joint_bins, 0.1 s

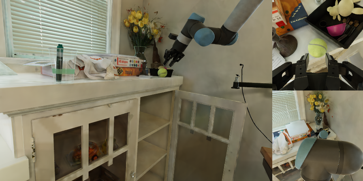R joints -231 -53 100 -171 -79 -9, 606 -465 478, 50 -31 -81, -60 -79 -7, 37. Camera 389 492 466, 40 -90 -17, -91 -42 6

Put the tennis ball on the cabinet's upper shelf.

128 129 128 127 128 129 234
